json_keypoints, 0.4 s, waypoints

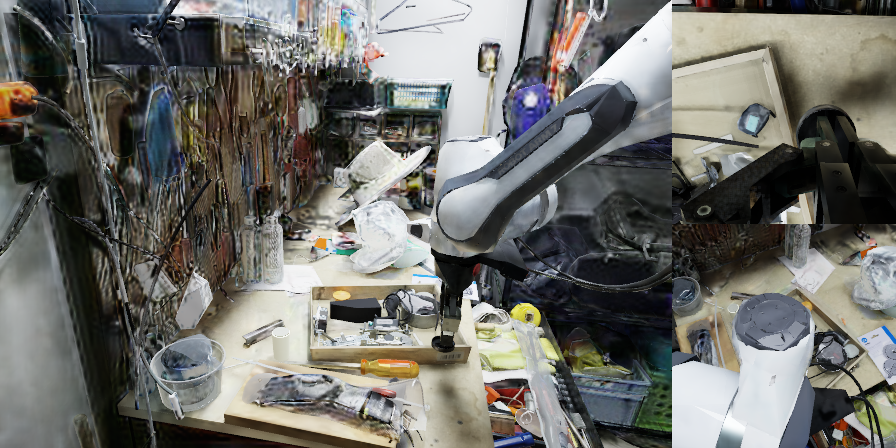R 473 -121 79, -1 0 -100, -45 89 1, 8. Camera 217 524 527, 58 -74 -34, -79 -62 1
{"arm": {"points": [473.4, -121.5, 199.2, 479.0, -133.6, 79.1, 466.5, -108.5, 79.3]}}

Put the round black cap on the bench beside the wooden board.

{"arm": {"points": [402.6, -5.5, 191.8, 404.4, -15.7, 71.8, 400.3, 3.9, 71.7]}}
